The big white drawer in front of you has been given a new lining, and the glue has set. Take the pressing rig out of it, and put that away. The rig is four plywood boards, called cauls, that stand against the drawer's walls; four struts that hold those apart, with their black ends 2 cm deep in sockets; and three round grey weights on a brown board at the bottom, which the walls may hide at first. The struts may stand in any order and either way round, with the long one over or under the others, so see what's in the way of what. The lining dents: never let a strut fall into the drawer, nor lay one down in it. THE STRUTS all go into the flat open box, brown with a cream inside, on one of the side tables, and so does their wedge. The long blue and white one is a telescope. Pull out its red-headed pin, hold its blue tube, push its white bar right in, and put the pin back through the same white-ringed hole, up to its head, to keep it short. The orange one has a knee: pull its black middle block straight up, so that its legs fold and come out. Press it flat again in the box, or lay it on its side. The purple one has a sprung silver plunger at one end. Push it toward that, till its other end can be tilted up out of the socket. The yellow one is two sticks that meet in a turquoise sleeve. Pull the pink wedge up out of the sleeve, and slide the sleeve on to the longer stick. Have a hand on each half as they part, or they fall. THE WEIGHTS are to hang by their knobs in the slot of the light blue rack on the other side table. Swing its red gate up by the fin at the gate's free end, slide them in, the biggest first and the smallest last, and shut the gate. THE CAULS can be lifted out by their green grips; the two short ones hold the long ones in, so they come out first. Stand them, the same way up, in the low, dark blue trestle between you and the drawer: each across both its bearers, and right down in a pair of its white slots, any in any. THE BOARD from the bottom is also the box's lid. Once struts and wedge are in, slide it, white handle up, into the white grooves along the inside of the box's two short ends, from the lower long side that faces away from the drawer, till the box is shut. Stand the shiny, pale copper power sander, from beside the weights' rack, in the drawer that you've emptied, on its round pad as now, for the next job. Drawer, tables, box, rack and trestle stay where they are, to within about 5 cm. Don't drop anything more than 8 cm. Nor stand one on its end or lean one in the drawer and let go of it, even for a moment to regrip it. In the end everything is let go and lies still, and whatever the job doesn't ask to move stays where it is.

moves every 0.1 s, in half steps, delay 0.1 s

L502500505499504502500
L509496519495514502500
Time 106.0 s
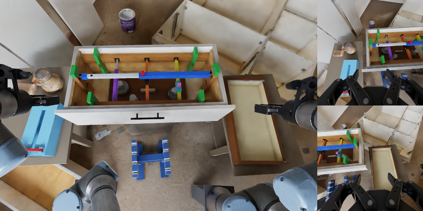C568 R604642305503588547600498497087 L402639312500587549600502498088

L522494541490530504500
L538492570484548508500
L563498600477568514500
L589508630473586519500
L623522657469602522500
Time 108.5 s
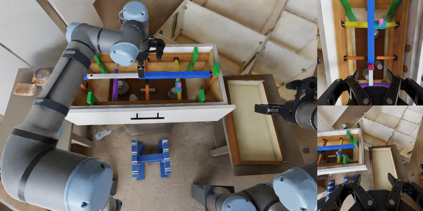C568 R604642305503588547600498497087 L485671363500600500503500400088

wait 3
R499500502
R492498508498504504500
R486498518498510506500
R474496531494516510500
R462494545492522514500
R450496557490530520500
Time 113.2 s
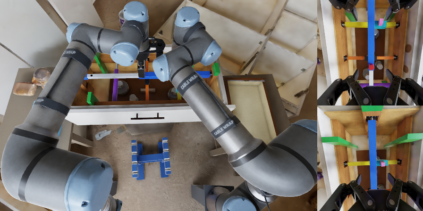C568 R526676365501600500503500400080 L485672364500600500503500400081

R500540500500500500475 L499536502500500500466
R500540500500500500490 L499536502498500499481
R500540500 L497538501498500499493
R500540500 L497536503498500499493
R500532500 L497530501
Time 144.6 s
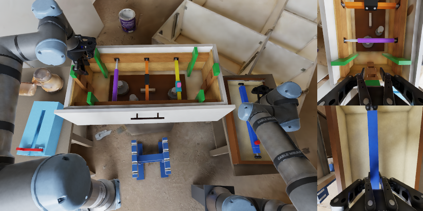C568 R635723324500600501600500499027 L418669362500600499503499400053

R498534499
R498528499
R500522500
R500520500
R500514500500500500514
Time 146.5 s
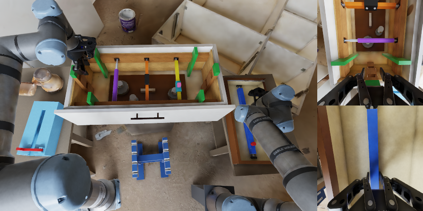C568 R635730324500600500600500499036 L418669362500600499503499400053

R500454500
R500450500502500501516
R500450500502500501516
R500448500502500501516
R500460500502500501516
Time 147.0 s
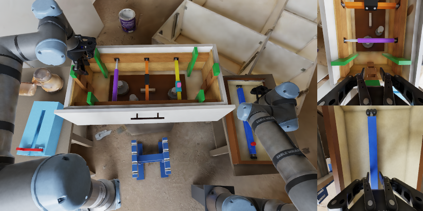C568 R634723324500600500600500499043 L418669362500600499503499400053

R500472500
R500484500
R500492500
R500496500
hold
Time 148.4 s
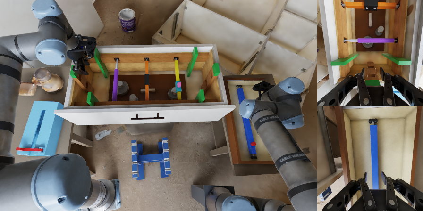C568 R632715327500600500600500499052 L418669362500600499503499400053

R392336551495498502500
R376310538495498502500
R369296519493498501500
R362284504493498501500
R391328496495498502500
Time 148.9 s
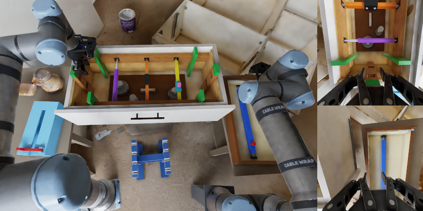C568 R614688334499600497600501500052 L418669362500600499503499400053

R405346484
R430384482497500501500
R452420485
R470450490
R483474493
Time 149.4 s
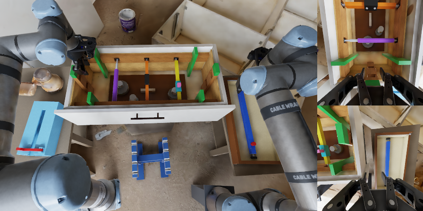C568 R601667333498600495600502501052 L418669362500600499503499400053

R491488496
R494496498
R498500499
hold
R504504502
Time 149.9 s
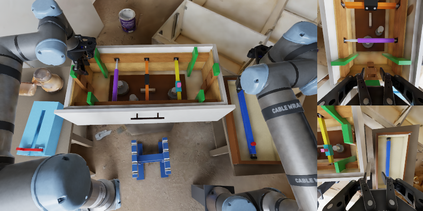C568 R599663332498600495600502501052 L418669362500600499503499400053

R504504502
R504504502
R504504502
R502504501
hold
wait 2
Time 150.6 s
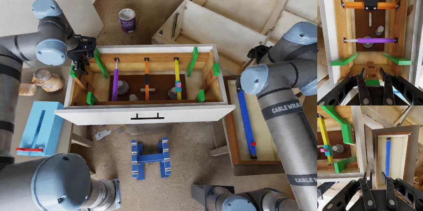C568 R599663332498600495600502501052 L418669362500600499503499400053

hold
R465506522497500501500
R374528574491498501500
R249560625486496498500
R264556615487496499500
R310546588490498498500
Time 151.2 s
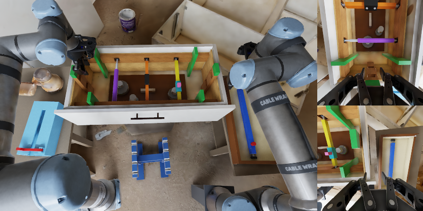C568 R592665337498600493600502501052 L418669362500600499503499400053

R244572585488498497500
R302556561492498499500
R231582560489496495500
R290564541491498496500
R299564530493498497500
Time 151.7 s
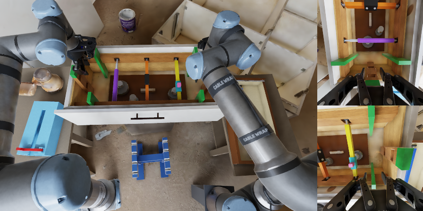C568 R557675351499599487600501502052 L418669362500600499503499400053

R359544515494498498500
R408528507
R446516504
R471506501
R485502500
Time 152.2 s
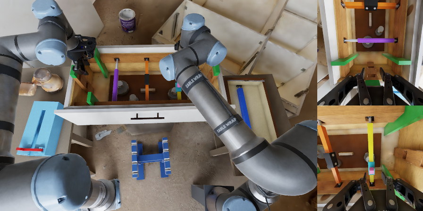C568 R533683355501599483600500504052 L418669362500600499503499400053

R493500501
hold
hold
R504498500
R504498500
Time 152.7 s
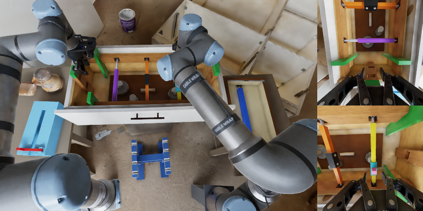C568 R531683355501599483600500504052 L418669362500600499503499400053

R504498500
R504498500
R504498500
hold
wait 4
R499512497500500500490
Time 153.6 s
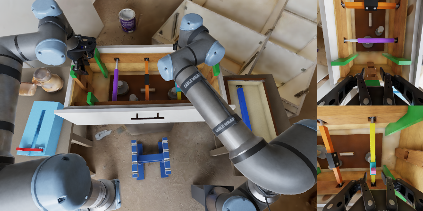C568 R532683355501599483600500504052 L418669362500600499503499400053

R500524496500500500490
R499532493499500502490
R499540493
R499544493
R499544493501500503500
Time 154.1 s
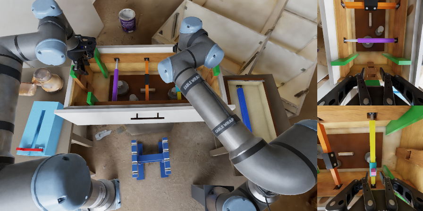C568 R532687354501599483600500504042 L418669362500600499503499400053

R498534495501500503460
R497522497501500503460
R499512497501500503460
R498506499
R498502499500500500473
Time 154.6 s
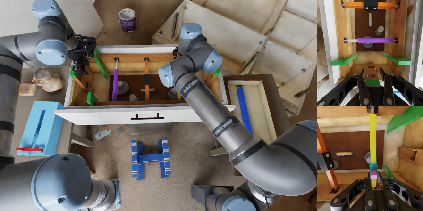C568 R532691353500599483600501504027 L418669362500600499503499400053

R498502499500500500482
R498502499500500500482
R498502499500500500482
hold
R499500502
R500500500
R500500500
R500488500
R500476500
R498464499
R497454501
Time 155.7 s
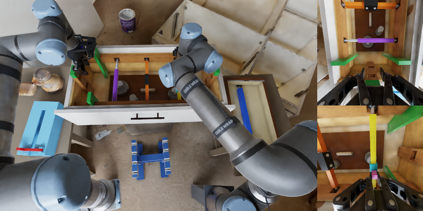C568 R532691353499599483600501504018 L418669362500600499503499400053

R497460501
R499458502
R499456502
R500452500
R500450500
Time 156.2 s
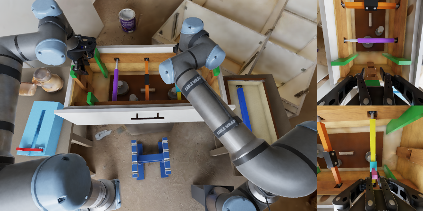C568 R532685353499599483600501504018 L418669362500600499503499400053

R500458500
R500468500
R498480499
R498488499
R497492501
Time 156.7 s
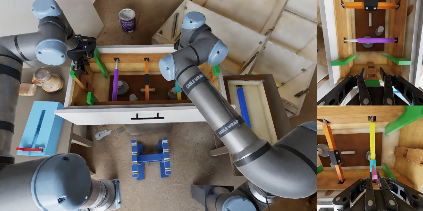C568 R532680353499599483600501504018 L418669362500600499503499400053

R499494502
R499496502
hold
hold
hold
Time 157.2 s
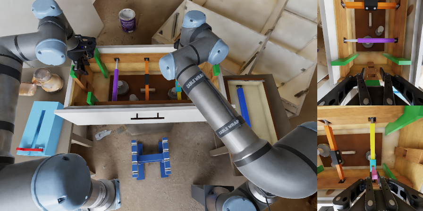C568 R532679353499599483600501504018 L418669362500600499503499400053

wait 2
R524486505505502504490
R584446517520504515490
R666390528541506526490
R748336523562508532490
R717358514556508527490
R747340494566508523490
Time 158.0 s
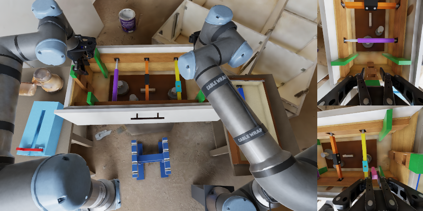C568 R548668356490599497599510502018 L418669362500600499503499400053

R681384486550506516490
R687380471554506511490
R658398468546506508490
R617424473534504506490
R577450480523502503490
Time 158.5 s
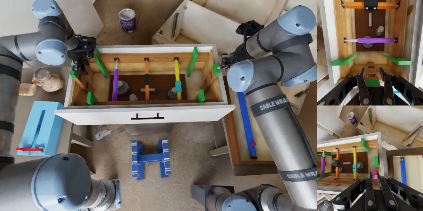C568 R577649355482595525598518503018 L418669362500600499503499400053

R542474487513502501490
R523488492
R510494496
R505498498
hold
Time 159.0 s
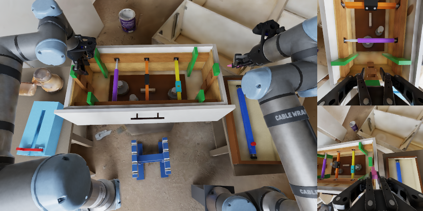C568 R584644353481593533598519503018 L418669362500600499503499400053

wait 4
R500506504
R507518514502500501490
R516538528506500500490
R531564545509500499490
R545590560513502499490
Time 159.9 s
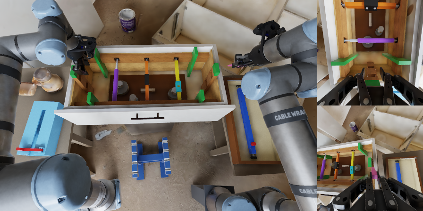C568 R586646354481592534598519503018 L418669362500600499503499400053

R560614568518502499490
R575634570522504498490
R587652566525504497490
R600662557528504496490
R610668543528504496490
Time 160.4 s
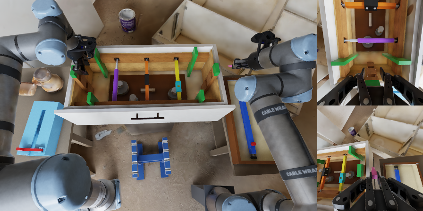C568 R595663364483589543598517504018 L418669362500600499503499400053

R615668526528504494490
R618664508529504493490
R617656490529504493490
R613644473527506492490
R603628460525506491490
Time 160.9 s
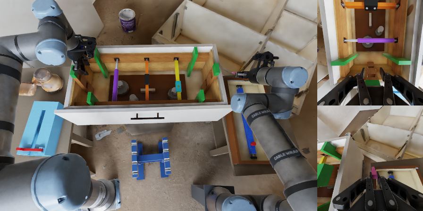C568 R612687368486581556599514504018 L418669362500600499503499400053

R593610454524506490490
R578592452521504491490
R562572454516504492490
R545550465511502494490
R528532475506502496490
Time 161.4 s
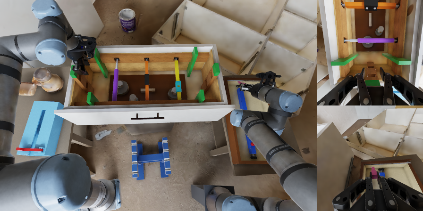C568 R625703362492575566600509502018 L418669362500600499503499400053

R515518485
R508510492
R503506497
R503504499
hold
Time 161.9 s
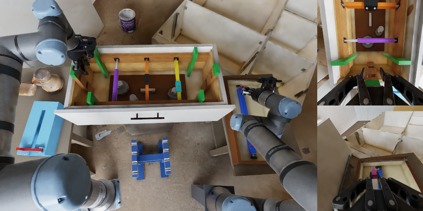C568 R628706359493573568600508502018 L418669362500600499503499400053

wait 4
R509506504503500499490
R536522513508500497490
R571542521516502492490
R602560525522504488490
R616568522525506487490
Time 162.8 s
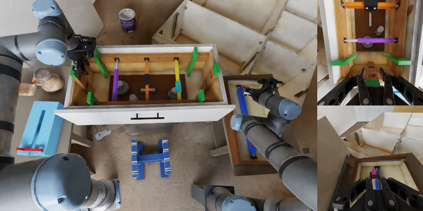C568 R630708360494572569600507502018 L418669362500600499503499400053

R604562515522506488490
R575544507516504492490
R546528504511502494490
R525514502506502496490
R513506501
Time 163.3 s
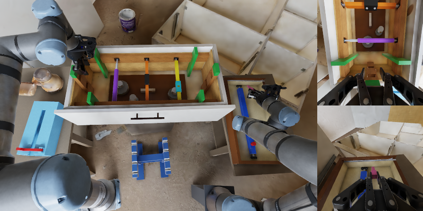C568 R645717362500565576600501500018 L418669362500600499503499400053

R506502500
hold
hold
hold
hold
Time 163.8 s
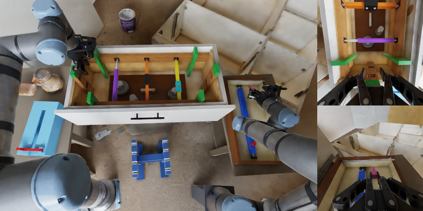C568 R646718363501564577600500499018 L418669362500600499503499400053

hold
R497512501
R497524501
R497534501
R497538501
R498534499
R498530499
R498524499
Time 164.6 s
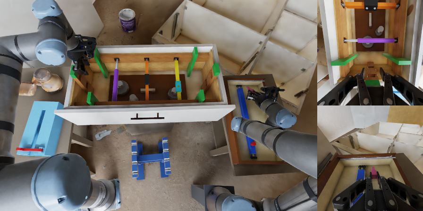C568 R647722363501564577600500499018 L418669362500600499503499400053

R498522499
R498516499500500500514
R498512499500500500512
R498506499500500500512
R497504501500500500512
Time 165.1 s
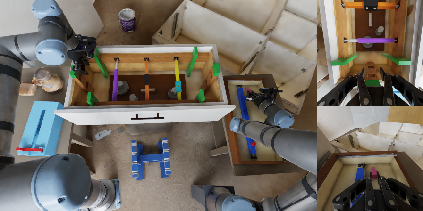C568 R647724363501564577600499499022 L418669362500600499503499400053

R497502501499498502505
hold
hold
hold
hold
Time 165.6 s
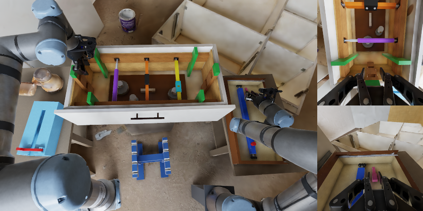C568 R646725363500564577600500500030 L418669362500600499503499400053

hold
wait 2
R501488498
R501476498
R500464500
R500454500
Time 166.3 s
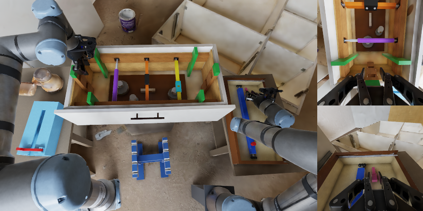C568 R646724363500564577600500500030 L418669362500600499503499400053

R500450500501502498522
R500448500501502498522
R500448500501502498522
R497460501500500500522
R497472501500500500507
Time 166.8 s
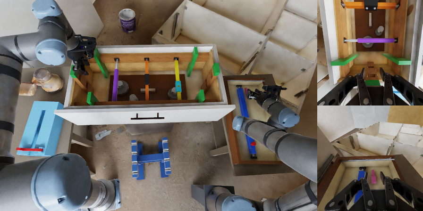C568 R647717363501564577600500499048 L418669362500600499503499400053

R497482501
R497490501
R497494501
R497496501
hold
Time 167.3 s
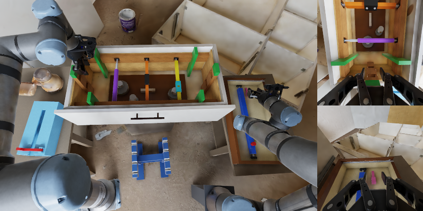C568 R647715363501564577600500499052 L418669362500600499503499400053

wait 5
L502500501
L507500505500496500500
L518500509498492499500
L529502514498486499500
L544502520496480498500
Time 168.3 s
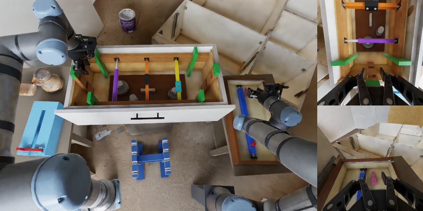C568 R646714363501564577600500499052 L419669362500600499503499400053

L557504524494476498500
L570504529493470497500
L582506532491464496500
L595508533491460496500
L607510534488454497500
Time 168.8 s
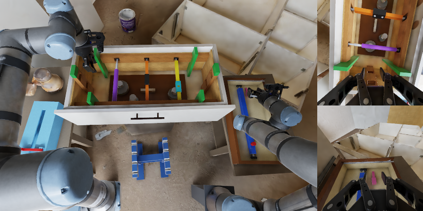C568 R646714363501564577600500499052 L428669366502600496517496402053

L618512534487450499500
L630514532487448501500
L639516531485444500500
L649518527484442502500
L655522523483440504500
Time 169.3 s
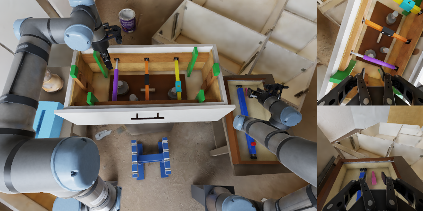C568 R646714363501564577600500499052 L446671371504599491542490410053

L662524517481438505500
L667526511482436508500
L670530503481436509500
L673532496480436511500
L674534488479436513500
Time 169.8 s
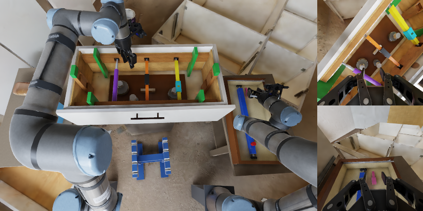C568 R646714363501564577600500499052 L470675373506598483569484429053

L673536481479436515500
L669536473480438518500
L665538467481440520500
L659538460481442520500
L654538458483444521500
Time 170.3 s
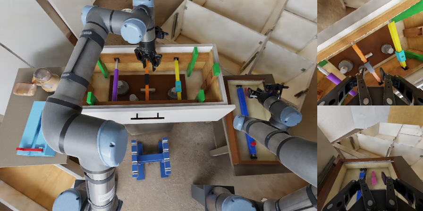C568 R646714363501564577600500499052 L495680371505597475589484457053

L645538454485448522500
L637536453485450520500
L625534450487454521500
L613532452488458519500
L602530453490462520500
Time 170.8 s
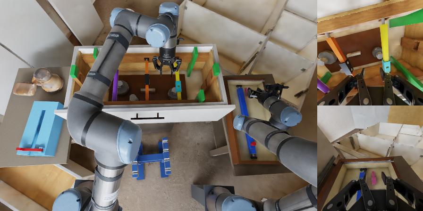C568 R646714363501564577600500499052 L516685364502595468598492483053

L587528456491468516500
L574524463492474514500
L558520470494480510500
L541514478496484509500
L526510485498490506500
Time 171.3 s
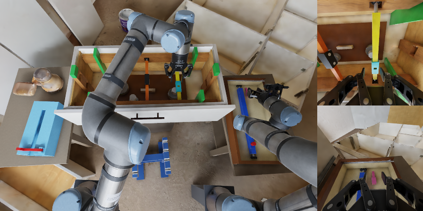C568 R646714363501564577600500499052 L529689358500593464600500499053

L515506491498494504500
L509504495
L503502497
hold
hold
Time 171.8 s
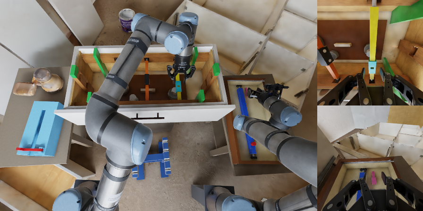C568 R646714363501564577600500499052 L531689356499593463600502503053

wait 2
R496490500501498498500
R480462501498492495500
R461422499495484487500
R436380493493474480500
R417344481491468475500
R406324465491462470500
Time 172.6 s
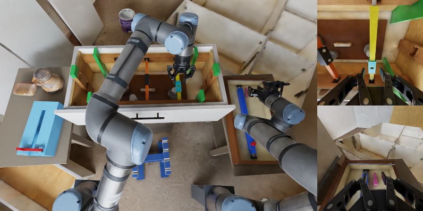C568 R644709363500565576600497503052 L532689356499593463600502503053

R403324451489462469500
R411340444490464472500
R431376448492472477500
R453416461495480485500
R473450476498488490500
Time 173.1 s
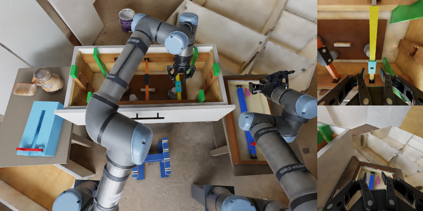C568 R630685357496569572596483522052 L532689356499593463600502503053

R486474488500494496500
R492486494
R496494498
R498496499
hold
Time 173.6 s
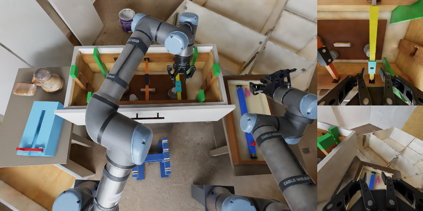C568 R627679354495570571594480527052 L532689356499593463600502503053

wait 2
R497500503499498497500
R487498505498492495500
R469494511495482487500
R449486518494470478500
R427480524491458470500
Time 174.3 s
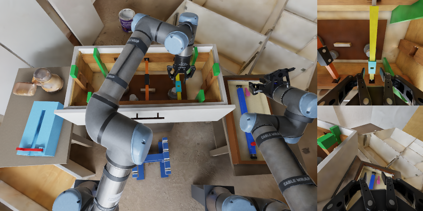C568 R625678354494571570593478530052 L532690356499593463600502503053

R407474526490446461500
R387466527487434453500
R369460524486424449500
R356454518486414444500
R345448509486406440500
